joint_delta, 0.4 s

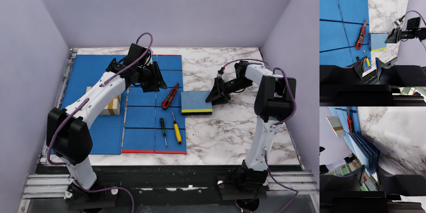R joints -9 128 93 -61 -50 -9, 377 -234 53, 4 78 -63, -4 -63 -78, 36. L joints -30 105 93 -35 17 -41, 375 11 190, 40 -57 -72, -8 -80 59, 32. Camera -94 40 851, 49 -3 -87, -6 -100 0

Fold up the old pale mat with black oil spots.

R463482571332597368464 L537368432444406600506
